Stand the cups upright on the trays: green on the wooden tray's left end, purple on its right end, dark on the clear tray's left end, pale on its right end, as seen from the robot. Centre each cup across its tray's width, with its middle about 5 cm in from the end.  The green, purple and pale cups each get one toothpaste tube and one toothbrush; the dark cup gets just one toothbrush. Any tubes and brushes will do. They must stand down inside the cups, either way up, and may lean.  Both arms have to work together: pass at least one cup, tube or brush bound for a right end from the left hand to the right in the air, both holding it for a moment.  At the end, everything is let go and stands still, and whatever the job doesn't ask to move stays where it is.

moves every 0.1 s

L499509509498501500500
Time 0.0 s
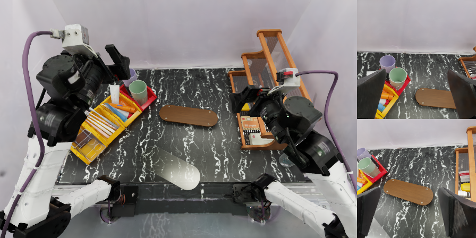C560 R547617345475513596594525521090 L445592358511504599598480490090

L498518517495502501500
L492533532491502502492
L488543544488502504492
L482552553485501504482
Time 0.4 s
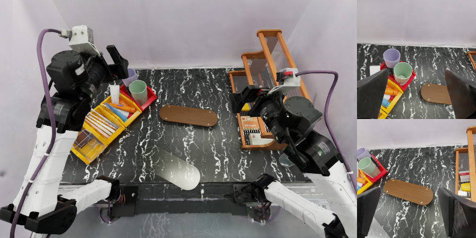C560 R547617345475513596594525521090 L440603367509515598598481494081

L480553557485501504487
L478550558486501504475
L477547558487501504484
L476548557487501504474
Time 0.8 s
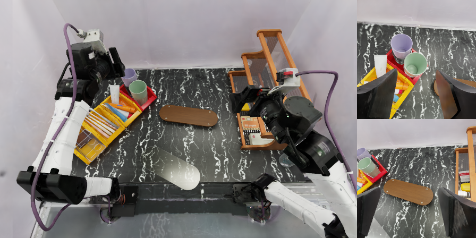C560 R547617345475513596594525521090 L432626385506538592599484500053

L475546556487501505485
L475542556488501505481
L474541557488501505491
L476538553490500504494
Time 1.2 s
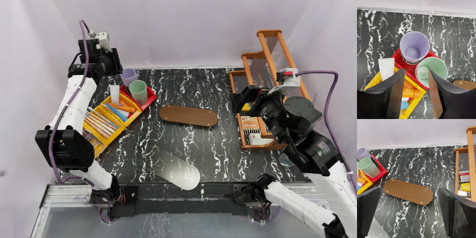C560 R547617345475513596594525521090 L424644403504554584599487504032

L478537548492500504500
L485532536495500503500
L490526529498501503500
L494516519
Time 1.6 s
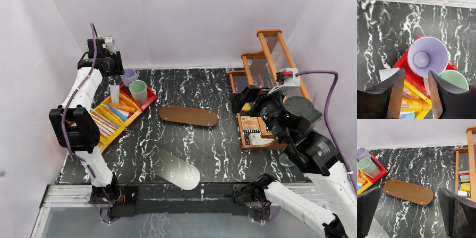C560 R547617345475513596594525521090 L420660412502563577599489506032

L496506516503500502500
L496495513505500501500
L496492511505500501500
L496493510505500501500
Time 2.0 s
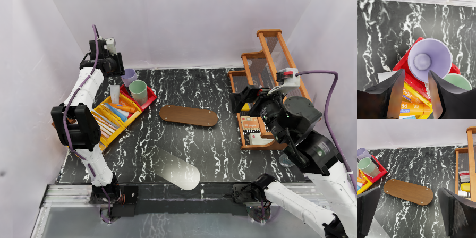C560 R547617345475513596594525521090 L420661414502563578599489506032

L496493509504500501500
L496494509504500501500
L496495508504500501500
L496494507503500501500
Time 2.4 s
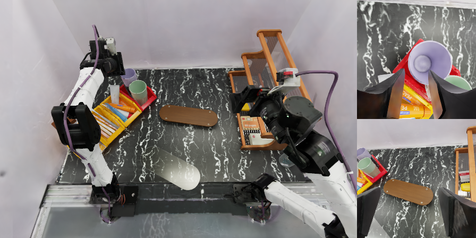C560 R547617345475513596594525521090 L420661415502562578599490505032

L497494505503500501500
L497494504
L498495502
L499496501
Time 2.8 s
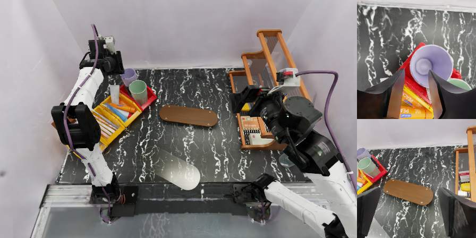C560 R547617345475513596594525521090 L419660416502560580599490505032

hold
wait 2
L500504504
L500509509502500500500
L499519514
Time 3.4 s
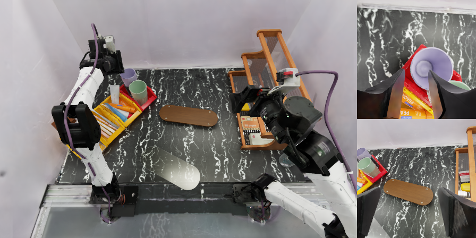C560 R547617345475513596594525521090 L419660418502559581599490505032

L499528516
L500536514
L500541510497500500500
L500537505496500500500
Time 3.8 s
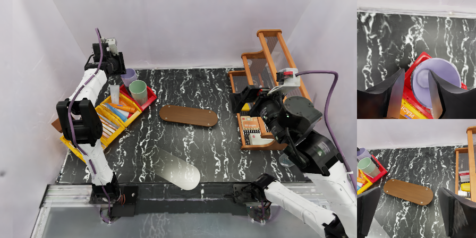C560 R547617345475513596594525521090 L419667423502558582599490505032

L500530502496500500500
L500521499497500500500
L500516497
L500514496
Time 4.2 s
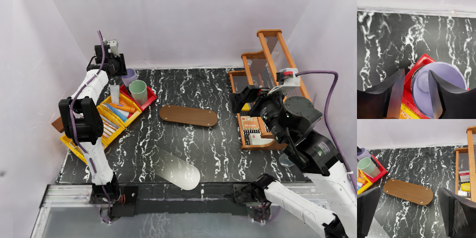C560 R547617345475513596594525521090 L418670424502558582599490505032

L500515495497500500500
L500516495496500500500
L500516494496500500500
L500514495496500500500
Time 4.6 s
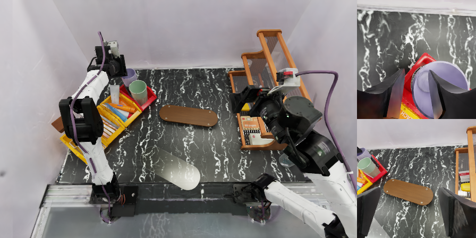C560 R547617345475513596594525521090 L418672424502559581599491505032

L500510496
L500505498
L500502498
hold
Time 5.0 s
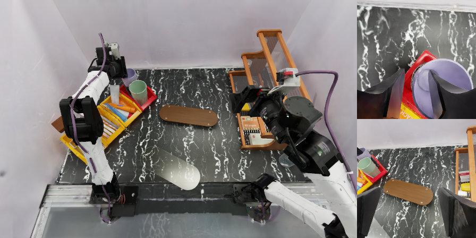C560 R547617345475513596594525521090 L418673423502560580599491505032

hold
L500501499500500500468
L500501499500500500468
L500500499500500500480
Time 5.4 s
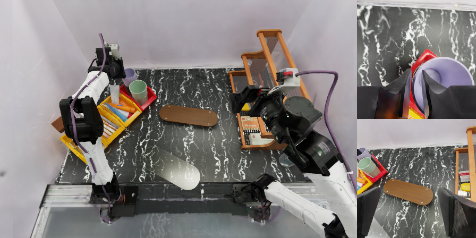C560 R547617345475513596594525521090 L418674423502560580599491505011

L502499500500500499489
L502499500500500499489
L501499500500500499489
L501491498
L501483496498500499490
L501471495
L501460494496500499490
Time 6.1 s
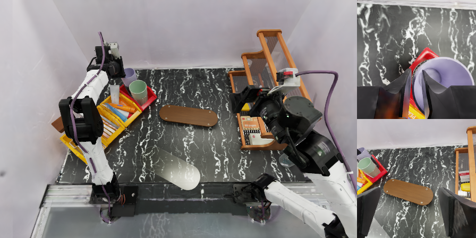C560 R547617345475513596594525521090 L418671422502562578599491505011

R491503505503495500500 L501445496500499499490
R483506510505491500500 L501436498502499499490
R467515520509482499500 L510433498504500499490
R455516527513476499500 L519431499506501500490
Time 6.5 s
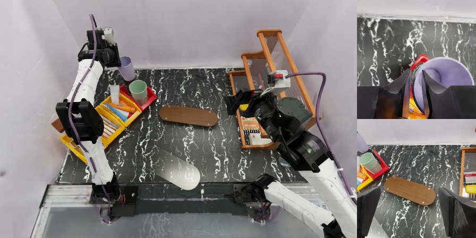C560 R542623348468513594593524529090 L418651423502558581599491505011

R444520534515471498500 L542447501505506500490
R436520537517468498500 L562465501503511500490
R433517537518466498500 L581484493500516500490
R434513536520466499500 L588494483499518500490
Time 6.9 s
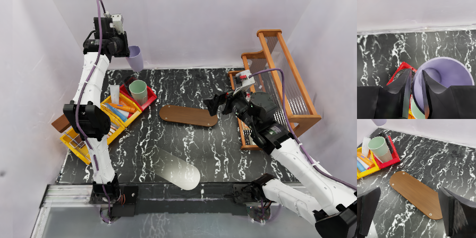C560 R525640360444514582583518554090 L436641424511554583599491493011

R438516532521465500500 L586495472500519500490
R442517528523464501500 L583490466502519500490
R451528523521465500500 L576486459506520499490
R458536519520467500500 L572477457511521497490
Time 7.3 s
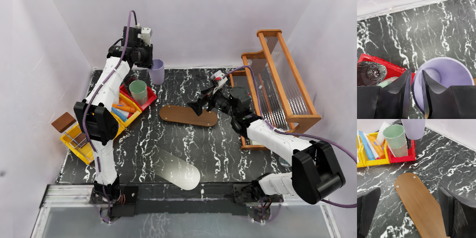C560 R508657371422511561562512578090 L462652414525563573596491475011

R466533515518472500500 L558489454512521496490
R471527514518476501500 L547502457512521496490
R474518510515482502500 L534517464511518496490
R475510510514486503500 L527523471510516496490
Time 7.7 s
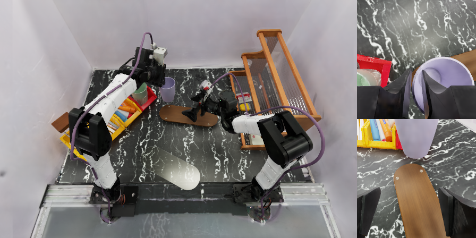C560 R500677374411512543544508589090 L474664397538565566590490458011

R481499509512491504500 L519519483510512496490
R485493508510495504500 L516513491510510496490
R489487506509497504500 L513500499510507496490
R491483505509497503500 L510493504510505496490
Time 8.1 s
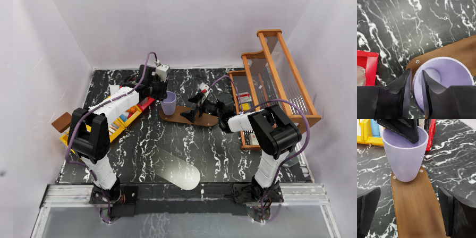C560 R499681376409510541541506591090 L475679391542567561587489452011

R491482504508497503500 L509482506510504496490
R492483504507498502500 L509478506509503496490
R492484504506498502500 L509477505508503496490
R492485504506498502500 L508477504508503497490
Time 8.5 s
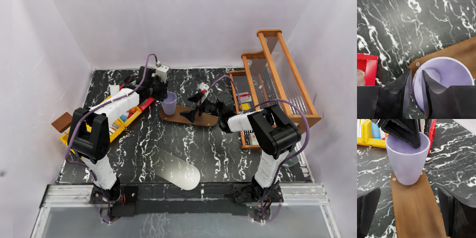C560 R498679376409508540540504591090 L476680392543565563587489452011

R493487503505498502500 L507478503507503497490
R496492502503499501500 L507479503507503497490
R499498500 L507480502506502497490
L506482501505502498490
